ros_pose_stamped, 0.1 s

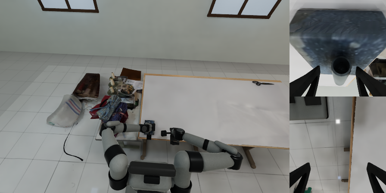R 299 -207 246, -1 -2 -100, 100 -8 0, 89. L 448 -12 166, 52 -3 -86, 4 100 -1, 56. Camera -91 33 1250, 65 1 -76, 2 -100 1
right_pose: {position: {x: 0.2994, y: -0.2069, z: 0.2462}, orientation: {x: 0.735, y: 0.678, z: -0.010, w: 0.006}}
right_gripper: {position: 0.0892}
left_pose: {position: {x: 0.4483, y: -0.0121, z: 0.1660}, orientation: {x: 0.020, y: 0.963, z: -0.010, w: 0.269}}
left_gripper: {position: 0.0560}

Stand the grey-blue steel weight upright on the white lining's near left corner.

left_pose: {position: {x: 0.4325, y: -0.0131, z: 0.2002}, orientation: {x: 0.022, y: 0.962, z: -0.013, w: 0.271}}
left_gripper: {position: 0.0578}
